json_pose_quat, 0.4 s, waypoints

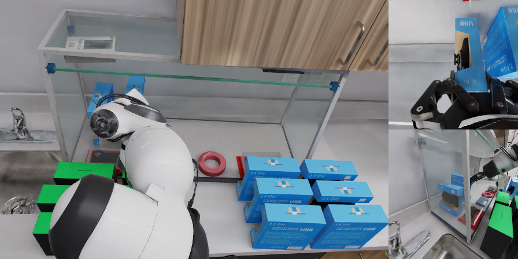R 658 -132 217, 79 -12 -60, 13 99 -3, 56. Camera -122 -204 923, 69 -14 -71, -10 -99 10
{"arm": {"position": [0.658, -0.132, 0.217], "rotation": [0.446, 0.050, 0.893, -0.044], "gripper": 0.056}}

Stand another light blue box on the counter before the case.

{"arm": {"position": [0.613, -0.203, 0.286], "rotation": [0.488, 0.145, 0.847, -0.152], "gripper": 0.016}}
